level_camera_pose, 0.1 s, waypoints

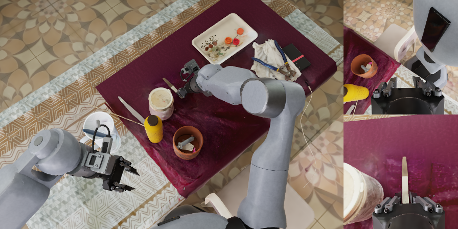R 33 1145 555, -35 90 25, 74 10 66, 21. L -107 840 120, 46 88 -9, -24 2 -97, 39. Camera 1158, 0 93 37, 100 0 0
R508786389465590525574510566021 L473710280546588491476502403039

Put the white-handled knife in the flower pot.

R508786389464590525573510567000 L473710280547588491476502403038
